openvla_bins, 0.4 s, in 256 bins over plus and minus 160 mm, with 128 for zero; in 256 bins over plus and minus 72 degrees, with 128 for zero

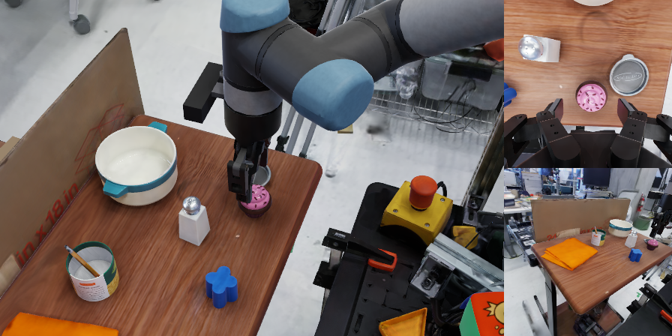R 0 12 908, -1 67 74, 31 -70 64, 65. Camera 764, 0 -67 -74

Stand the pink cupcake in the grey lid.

130 146 150 128 128 128 195
